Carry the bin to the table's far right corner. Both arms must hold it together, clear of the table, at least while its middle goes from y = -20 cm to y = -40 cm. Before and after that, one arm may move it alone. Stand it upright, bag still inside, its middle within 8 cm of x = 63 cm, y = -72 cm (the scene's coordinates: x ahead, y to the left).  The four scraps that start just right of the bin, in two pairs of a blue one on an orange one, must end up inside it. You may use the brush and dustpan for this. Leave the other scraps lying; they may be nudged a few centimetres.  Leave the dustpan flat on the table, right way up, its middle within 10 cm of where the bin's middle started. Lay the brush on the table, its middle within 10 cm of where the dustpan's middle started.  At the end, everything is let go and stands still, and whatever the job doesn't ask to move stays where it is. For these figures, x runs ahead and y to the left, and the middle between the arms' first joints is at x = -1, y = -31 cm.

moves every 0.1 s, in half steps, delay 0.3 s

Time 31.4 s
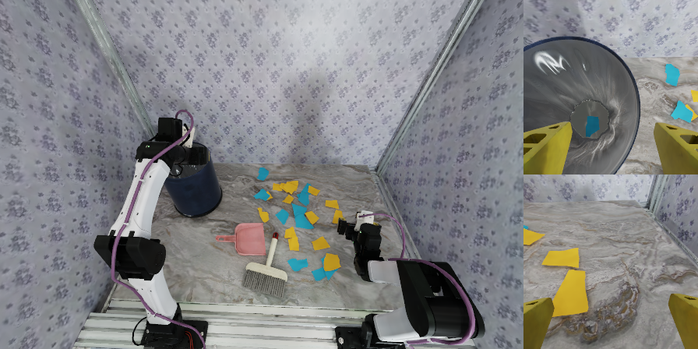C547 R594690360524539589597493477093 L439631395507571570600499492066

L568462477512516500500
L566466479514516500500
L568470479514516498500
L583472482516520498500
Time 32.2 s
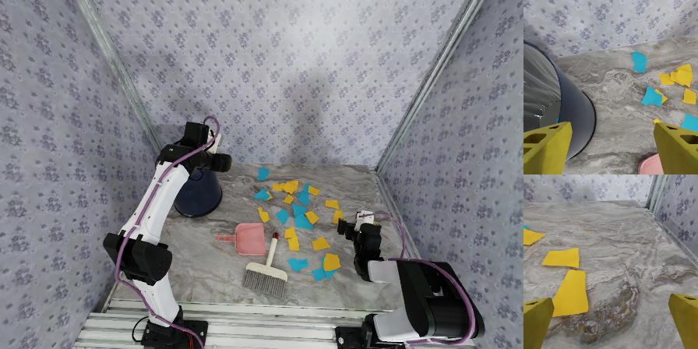C547 R594690360524539589597493477093 L460634391518572567597499475066

L572504476509488495500
L560508478509476495500
L547512481507468495500
L539522481505464497500
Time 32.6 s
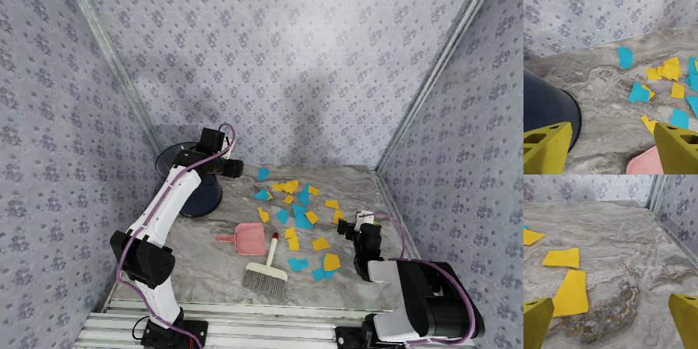C547 R594690360524539589597493477093 L471639388521573565596499471066

L535532483503462496500
L533550484500460498500
L521542493502468498500
L523554493500468500500
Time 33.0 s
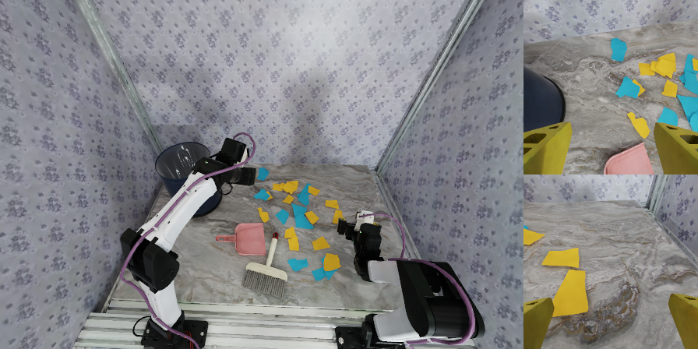C547 R594690360524539589597493477093 L480645383514575565598498481066

L525560492498468500500
L536568485496466499500
L528554488498474500500
L524558485496472501500
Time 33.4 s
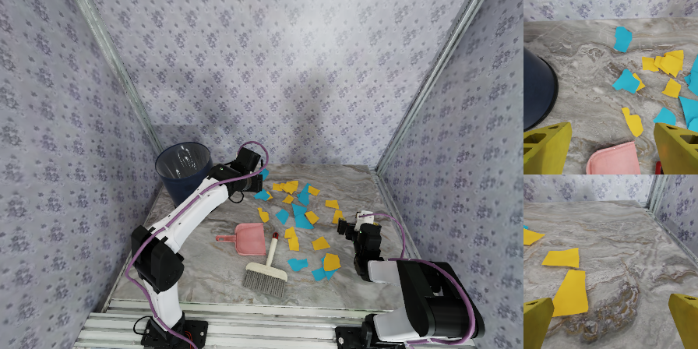C547 R594690360524539589597493477093 L485653380505577564600498495066

L523560481496468501500
L530572476493466503500
L523556477495474505500
L519552479495472505500
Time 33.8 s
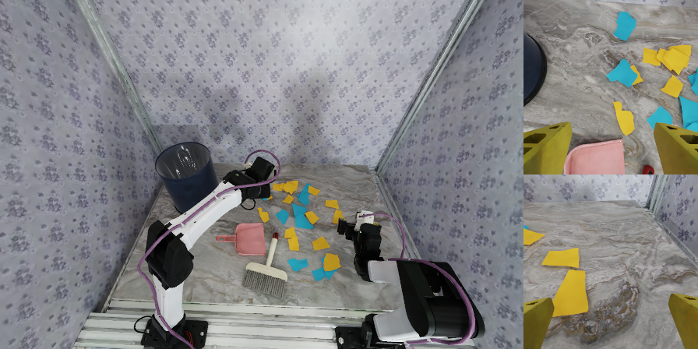C547 R594690360524539589597493477093 L491662378499579561600496506066

L515546482495468503500
L521558481495466503500
L515546480495474505500
L507556481497480508500
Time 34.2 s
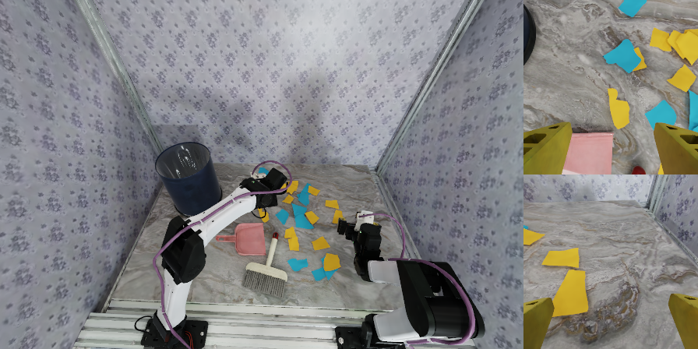C547 R594690360524539589597493477093 L497674375491583555598497520066

L502552488499484506500
L501554492501486506500
L501562490501490508500
L501562492501492508500
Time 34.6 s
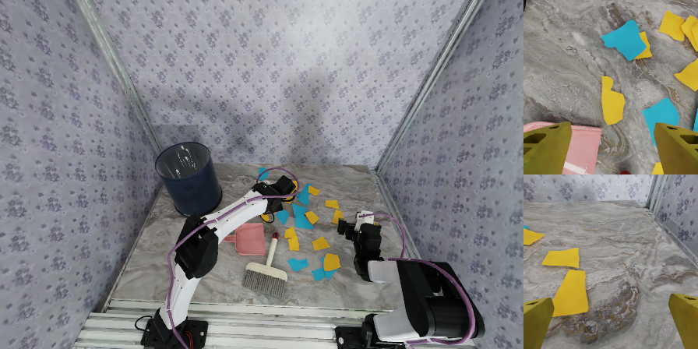C547 R594690360524539589597493477093 L500683373487585551596498529066

L501552496503496507500
L500540500505496507500
L498532500505498507500
L498528500505498507500
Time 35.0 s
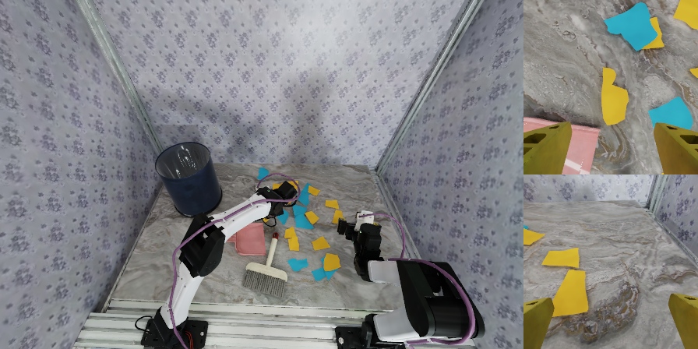C547 R594690360524539589597493477093 L501691372484586548594499533066

L494530497505498507500
L494530497505498507500
L494532497503498508500
L496526499503498508500
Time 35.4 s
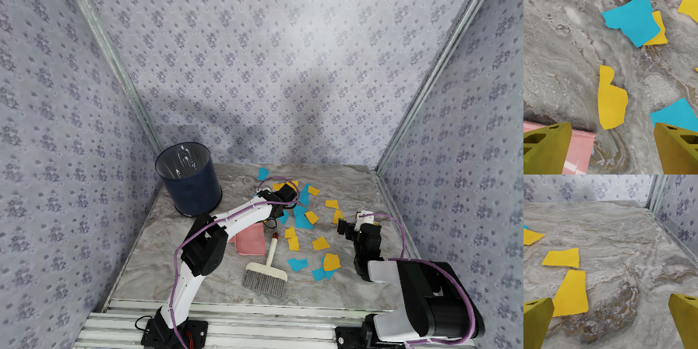C547 R594690360524539589597493477093 L501695373484586549594498534066

L494520497503498508500
L494514497505498507500
L494508497505498507500
L492508497505500507500
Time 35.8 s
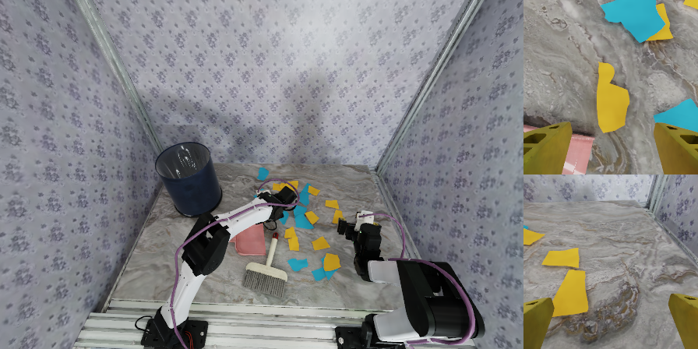C547 R594690360524539589597493477093 L501698373484586549594499534066

L493506495503500508500
L493506495503498508500
L493504495503500508500
L493504495503500508500
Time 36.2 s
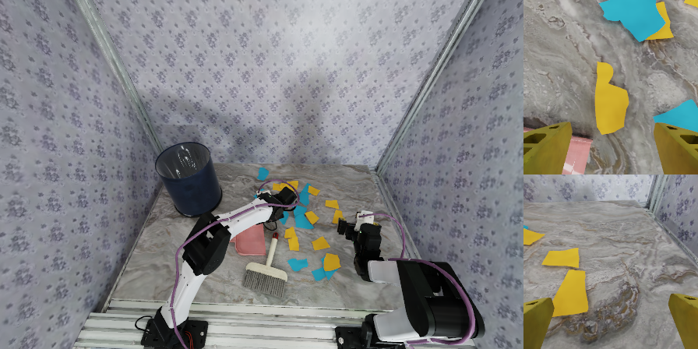C547 R594690360524539589597493477093 L501699373484586549594498534066

L493504495503500508500
L493504495503500508500
L493504495503500508500
L493504495503500508500
L495504493501500506500
L497504495
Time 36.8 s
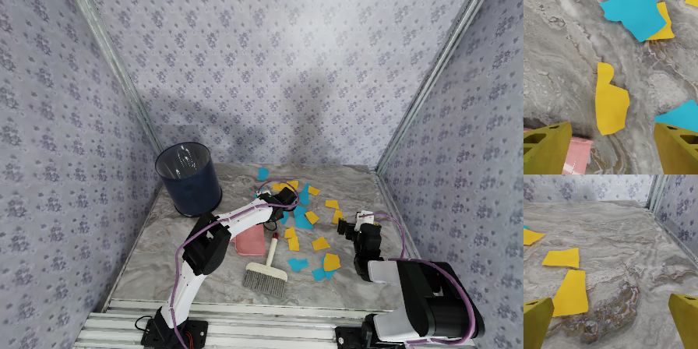C547 R594690360524539589597493477093 L501699373483585550594499534066

L496504497
L496504497
L496504497
L496504497
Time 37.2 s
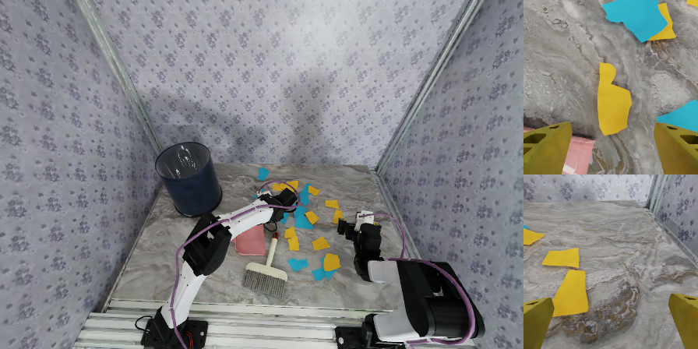C547 R594690360524539589597493477093 L501699373482585550594500534066

L496504497
L499504496
L498504498
hold
L498504498
L498502498
L498504498
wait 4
L499510510
L497518520
L496524530
L498524540
L503520539
L505512537507500493500
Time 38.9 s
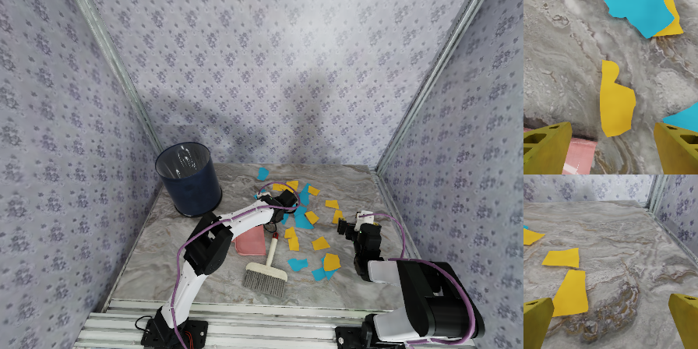C547 R594690360524539589597493477093 L500701372480585549594502534066

L506508527505500493500
L505512519503502494500
L502516514
L500518512
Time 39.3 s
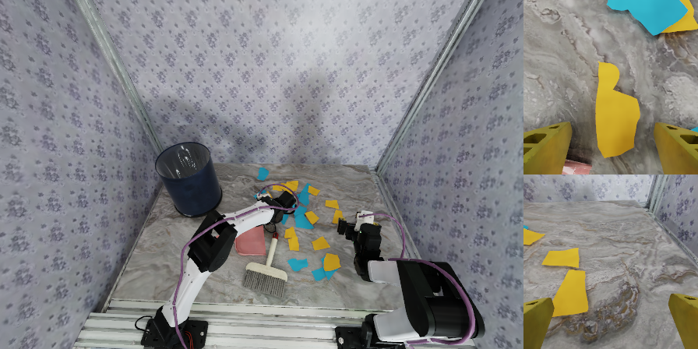C547 R594690360524539589597493477093 L500706375480584550594502534066

L497522510
L495524507
L495518505
L493508503
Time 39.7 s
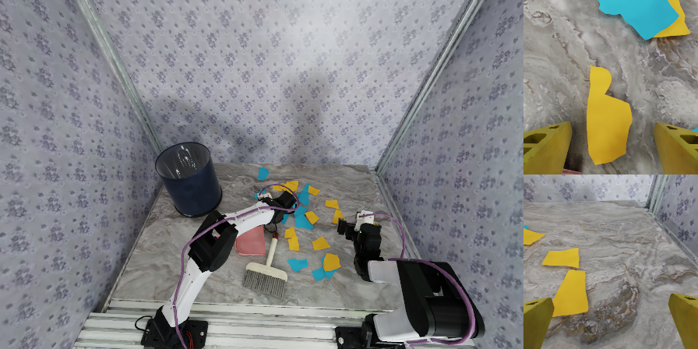C547 R594690360524539589597493477093 L501707376481584552594501534066

L493508503
L493508503
L493508503
L493508503
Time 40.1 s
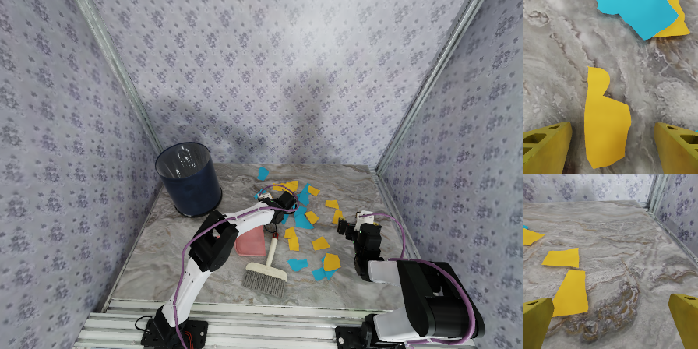C547 R594690360524539589597493477093 L501707377481583552594500534066

L493508503
L493508503
L495508503
L496508499
L498506498
L498506498
L498508498
L498506498496500499495
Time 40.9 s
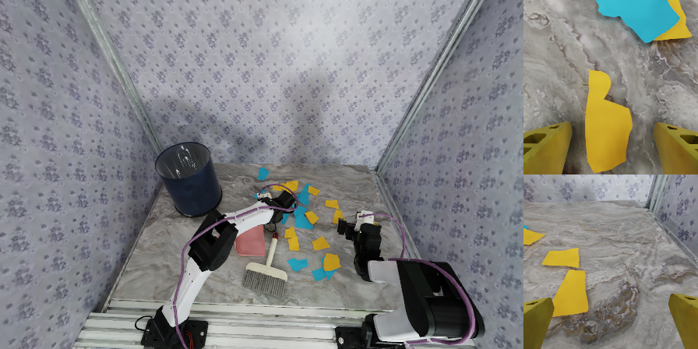C547 R594690360524539589597493477093 L501707377481583552594500534066

L498506498496500499495
L498506498496500499492
L501506496496500499492
L501506496496500499492
L503506496496500499492
L505506497498500500492
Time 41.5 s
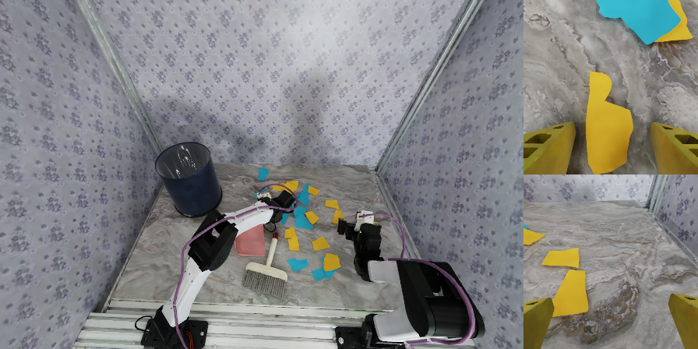C547 R594690360524539589597493477093 L500707378481583552594500534056

L505506497498500500492
L505506497498502500492
L505506497498500500492
L505506497498502500492
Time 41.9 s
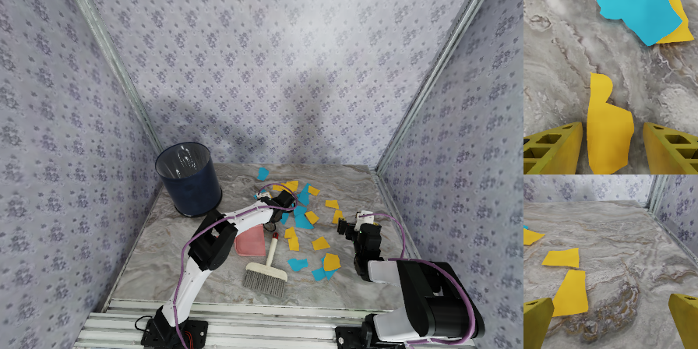C547 R594690360524539589597493477093 L500707378481583552594500534046

L505506495496502499492
L505506495496502499492
L505506495496502499495
L505506495498502500495
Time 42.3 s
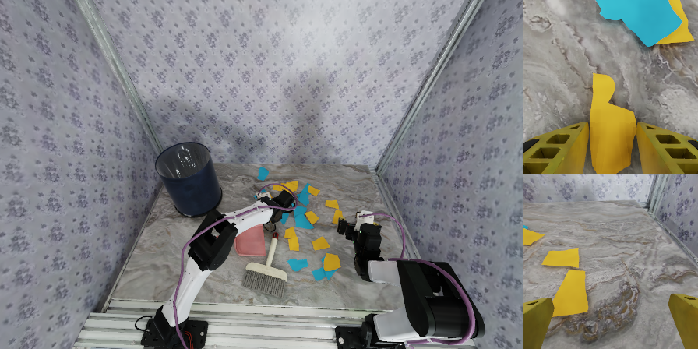C547 R594690360524539589597493477093 L500707378481583552594500534037

L505506495498500500506
L505506495
L505506495
L505506495
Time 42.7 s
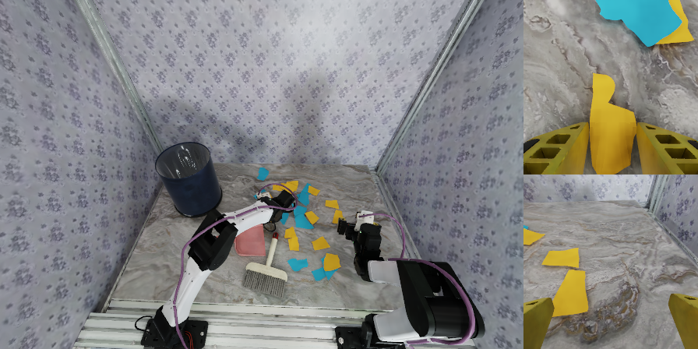C547 R594690360524539589597493477093 L500707378481583552594500534037

L505506495
L505506495
L505506497
L505506497
L503482494
L503456494
L497416495
L492378499
L480344509510512497500
L467320516519522497500
L470340514519520495500
L465332519525526494500
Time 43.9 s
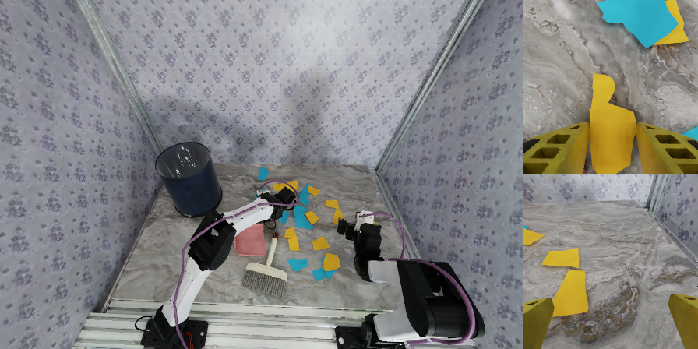C547 R594690360524539589597493477093 L500701377480585548594503533037

L461338519525532495500
L452336521527538498500
L470356524527530494500
L474344529531532492500
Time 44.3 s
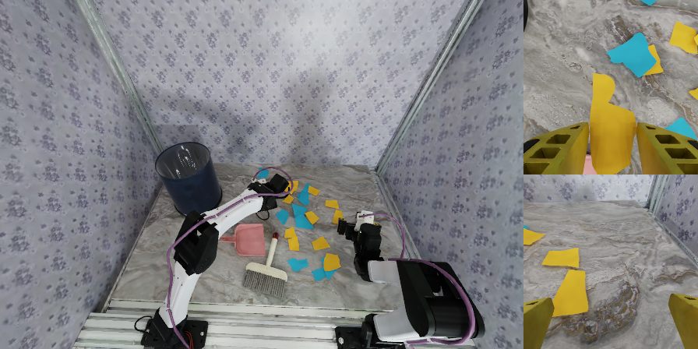C547 R594690360524539589597493477093 L494685379486583554597501524037

L474338529533538493500
L465324529535542493500
L472344524534532491500
L474330525536534489500
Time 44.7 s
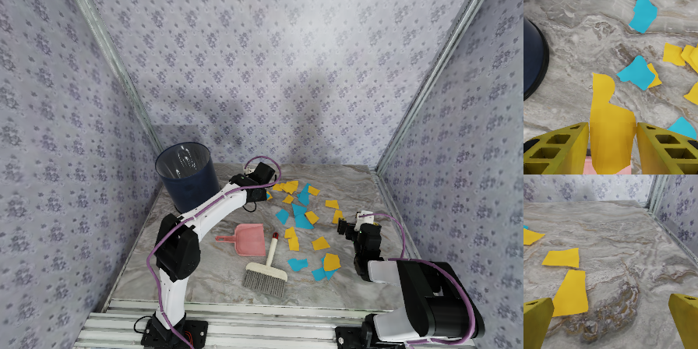C547 R594690360524539589597493477093 L487671382493581559599501510037

L480320525538538489500
L489338521536532489500
L469322518540534488500
L481350503534526489500
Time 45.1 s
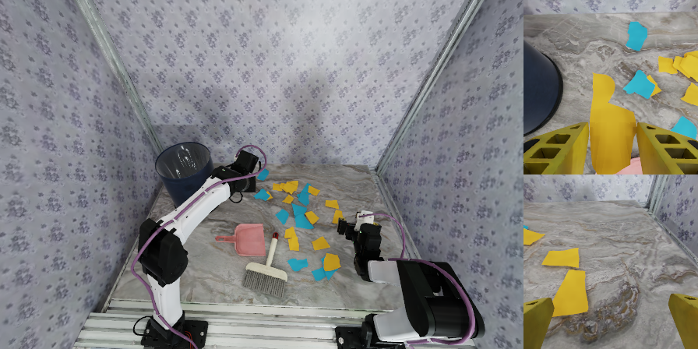C547 R594690360524539589597493477093 L480659386502578563600501495037

L469334506538532489500
L482354499534526491500
L456348498533522493500
L432344494531516492500
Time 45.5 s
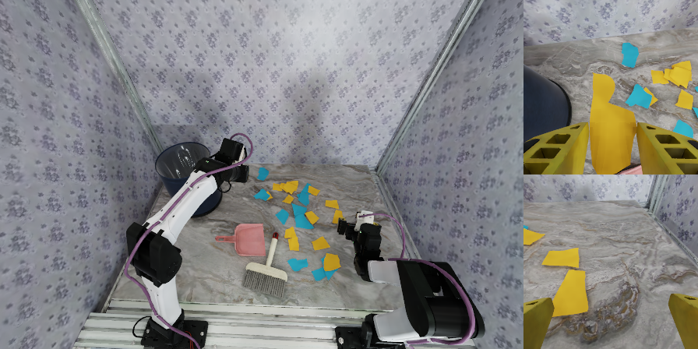C547 R594690360524539589597493477093 L475648391512573567599500483037

L443358490529514492500
L438372483525502494500
L441390475521496495500
L431398476517490496500
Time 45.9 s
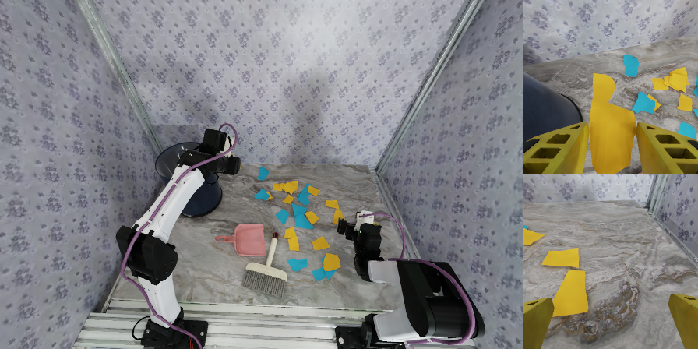C547 R594690360524539589597493477093 L466639394517570570597499476037

L416400478519484497500
L406406480518480499500
L410418479516480498500
L443416478518488499500
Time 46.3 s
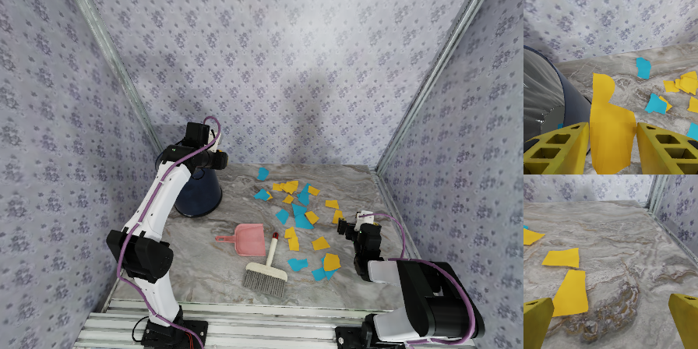C547 R594690360524539589597493477093 L453634395513570570598499483037

L441414486522488499500
L436416493524488499500
L419418499526484500500
L420432511524484499500
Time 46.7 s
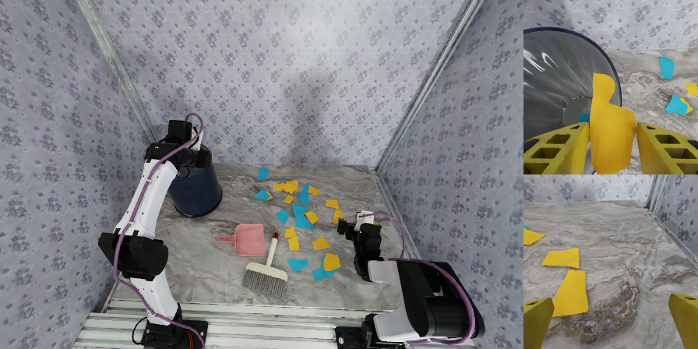C547 R594690360524539589597493477093 L441634395506572569600499492037

L437444517524486501500
L456454526522492501500
L467460532522494501500
L475470531518494501500
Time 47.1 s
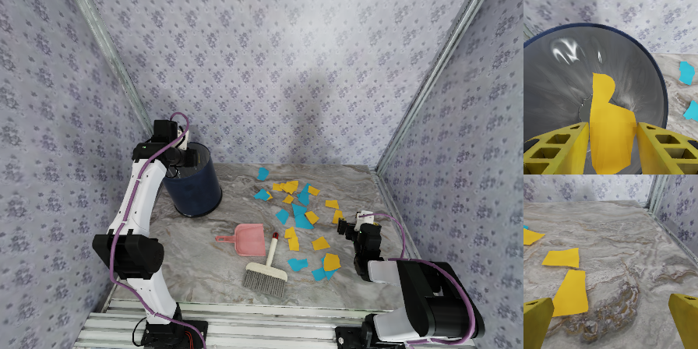C547 R594690360524539589597493477093 L428634395499573569600499502037

L484470528518496501500
L491464523518498501500
L493460519518498501500
L493460519518498501500
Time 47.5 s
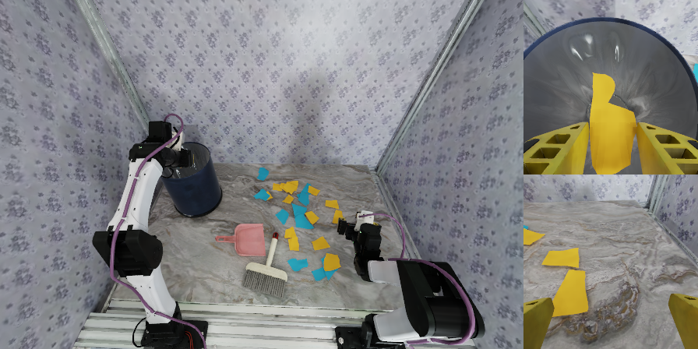C547 R594690360524539589597493477093 L422638397496574567600500506037

L493462519518498503500
L493462517518498503500
L492464517518496503500
L492460517518496503500
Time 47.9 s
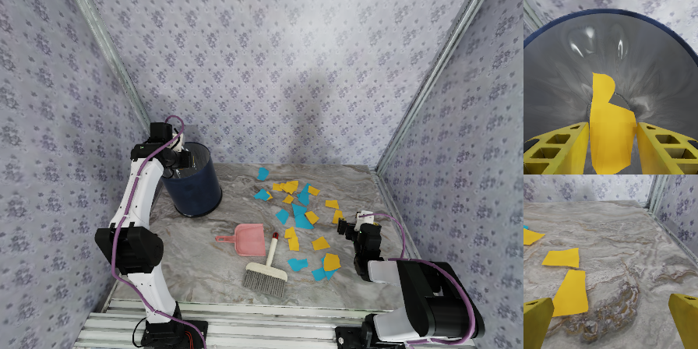C547 R594690360524539589597493477093 L421641398496575566600500507037

L492460517518498503500
L493460517518498501500
L494454515520498501500
L494452513520498503500
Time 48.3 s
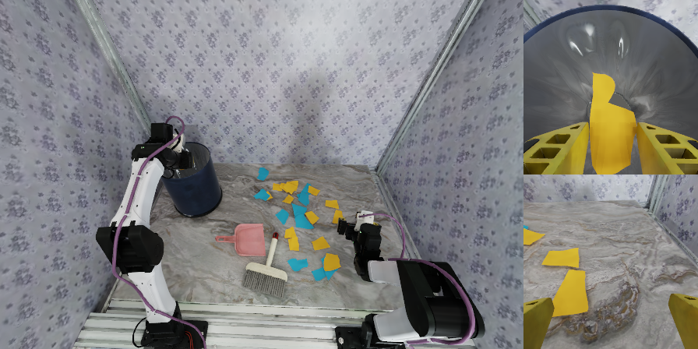C547 R594690360524539589597493477093 L421642398496576565600500507037

L496450514520498503500
L496450514520498501500
L496450514520498501500
L496450514520498501500
L496450514520498503500
L498450514520498501500
L498452512520498503500
L496454512518498503500
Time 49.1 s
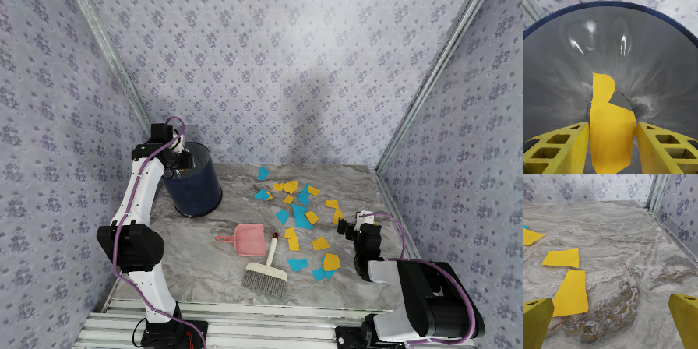C547 R594690360524539589597493477093 L420642399495576564600500508037

L497454510518498503500
L497456508516498500500
L499456508516498500500
L497456508516498502500
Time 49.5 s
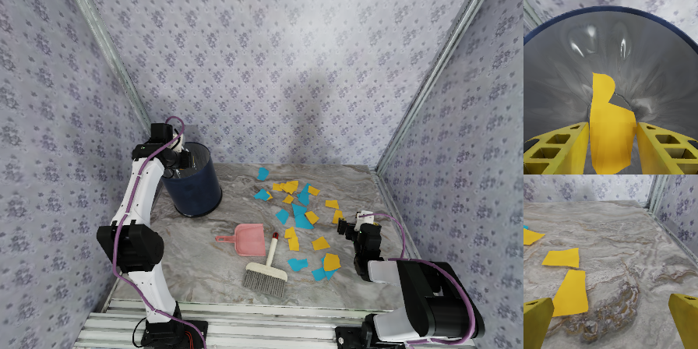C547 R594690360524539589597493477093 L420642399495576565600500508037

L497456508516498502500
L497456508516498502500
L497456508516498502500
L499456508518498503500
L499456508516498502500
L499458508516498500500
L499460504514500500500
L499460504514500500500
L499460504514500502500
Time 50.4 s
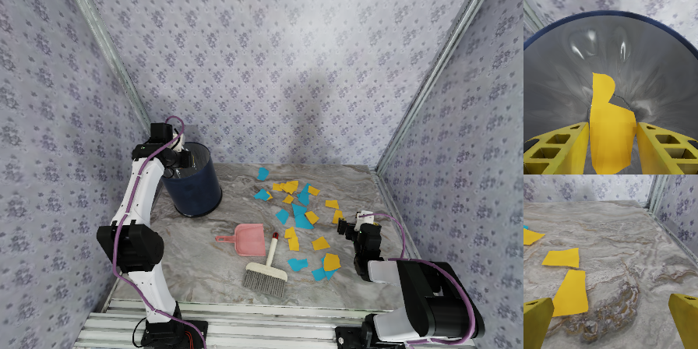C547 R594690360524539589597493477093 L420642400495575566600500508037

L497460504514498502540
L497460504514498502540
L497460504514498502539
L499460504514498500517
L499460504514498500509
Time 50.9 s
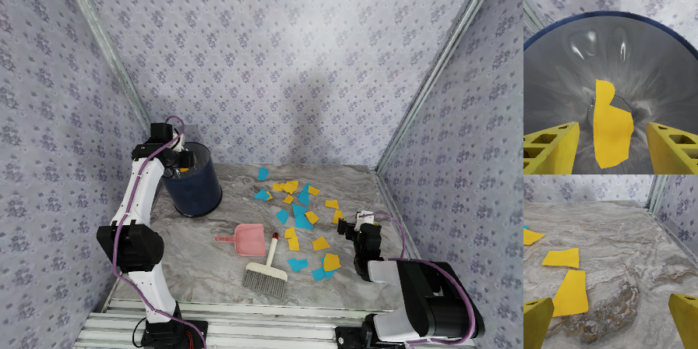C547 R594690360524539589597493477093 L420641400495575566600500508064

L499460504514500500500
L499460504514500502500
L499462504514498502500
L517436492520504501500
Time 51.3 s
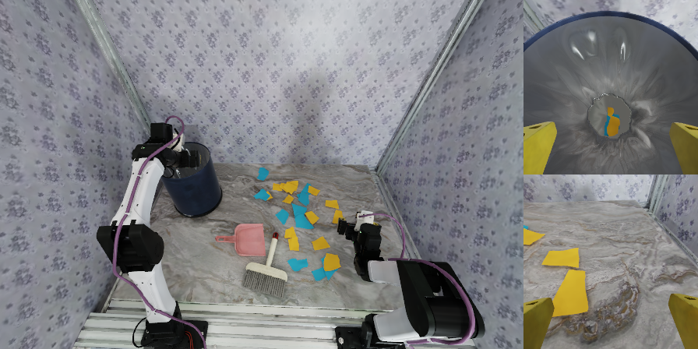C547 R594690360524539589597493477093 L420641400495575566600500508092

L537412481524510501500
L563406469522514501500
L583404455518518501500
L598412447514522500500
L572430452510516501500
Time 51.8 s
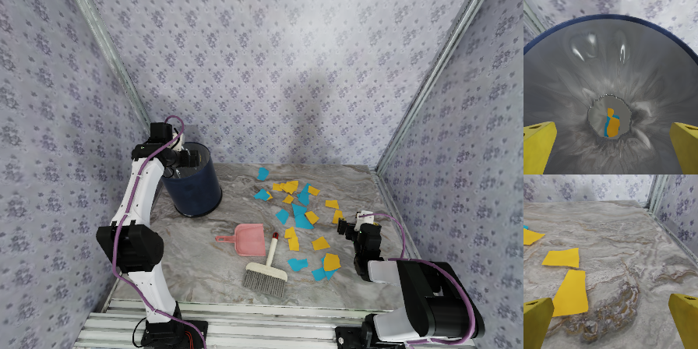C547 R594690360524539589597493477093 L422639399496573568600500507092

L568440459510516499500
L574442466512518500500
L591442469514522498500
L579442469514520498500
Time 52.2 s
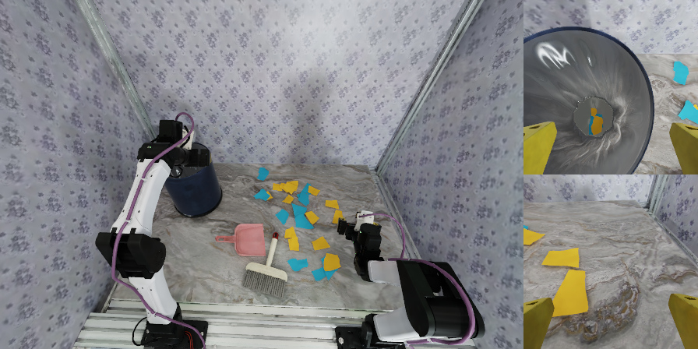C547 R594690360524539589597493477093 L434635396502572569600499497092

L576444475516520498500
L578446479517520496500
L589448482519522497500
L579448485519520497500
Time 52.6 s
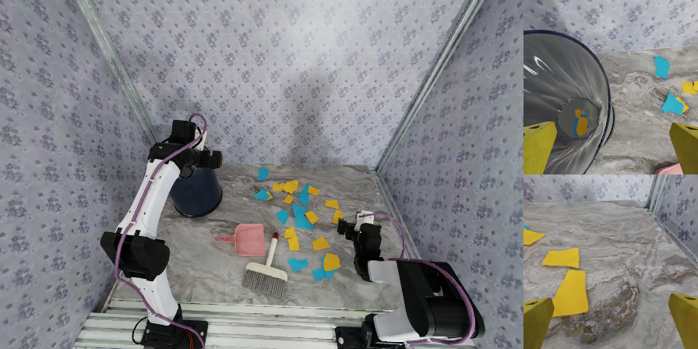C547 R594690360524539589597493477093 L446634395509572569599499488092

L578460493519520495500
L577474499519522495500
L587488502519526497500
L577488499517524496500
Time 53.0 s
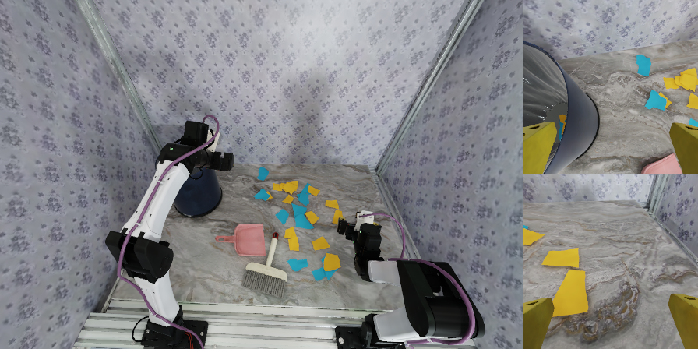C547 R594690360524539589597493477093 L458634393515571569598499479092

L570500504512522498500
L565514511508520499500
L570536516502522500500
L563538513500520502500
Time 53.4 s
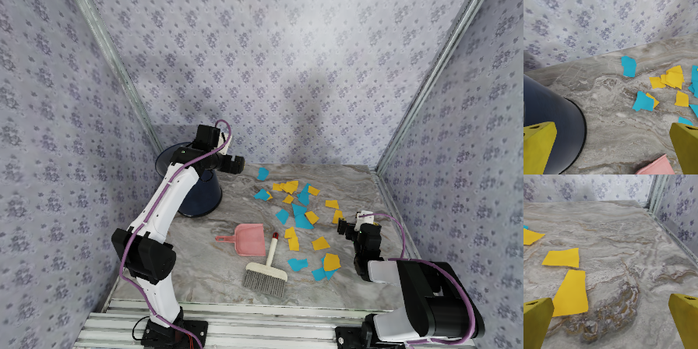C547 R594690360524539589597493477093 L467636393522570568595500470092

L557552514498518502500
L551552513500518502500
L554558516500520500500
L551548513500518500500
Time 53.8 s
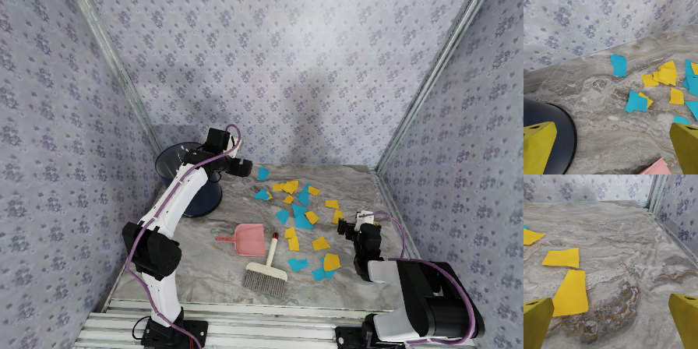C547 R594690360524539589597493477093 L475643395525571565593500463092

L553554514500518500500
L553556514500520500500
L557566514498522502500
L551554511500520500500
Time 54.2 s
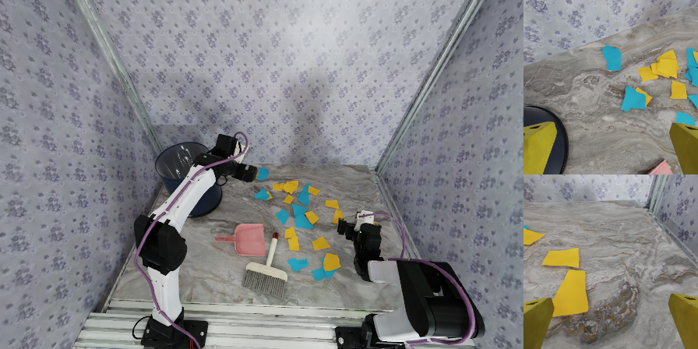C547 R594690360524539589597493477093 L479653397527575561591500458092

L551558509498520502500
L553556510500520500500
L559564514498520500500
L551548511500518500500
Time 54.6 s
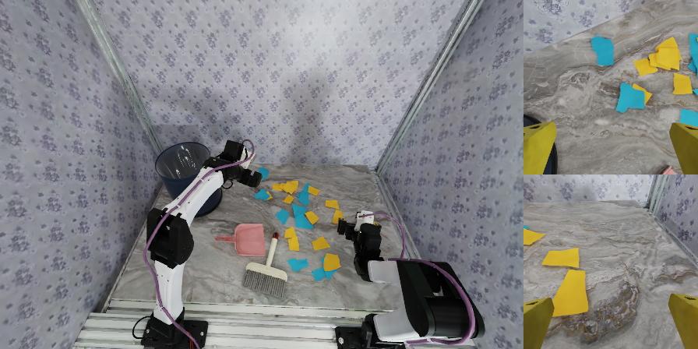C547 R594690360524539589597493477093 L484666400529578555588500452092

L551548511500520500500
L550540515502520498500
L556544520503522496500
L550532517505518497500
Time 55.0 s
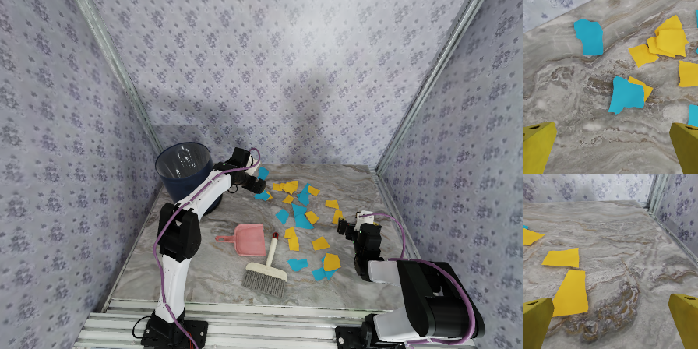C547 R594690360524539589597493477093 L487678400530582549585500448092

L547542511505516497500
L543544510509512495500
L543556512509510493500
L538554505507510495500
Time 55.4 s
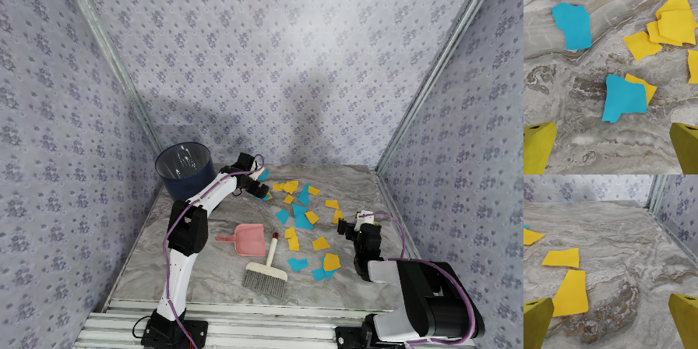C547 R594690360524539589597493477093 L491689402531584544582499443092

L532566503505510497500
L528562500505508497500
L528556502505508495500
L528540500505508495500
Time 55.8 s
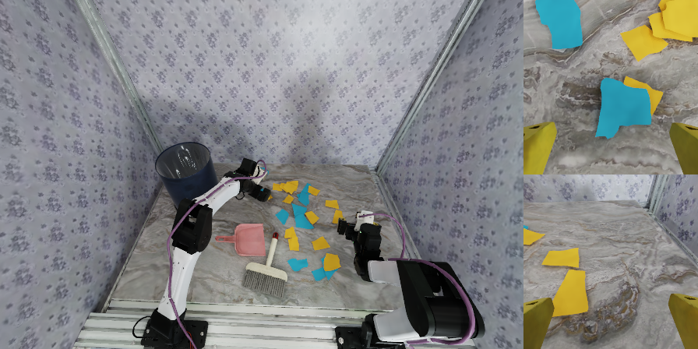C547 R594690360524539589597493477093 L493697404532583545581500442092

L529532494503510494500
L528526488503510496500
L529526484501512496500
L527528482498512498500
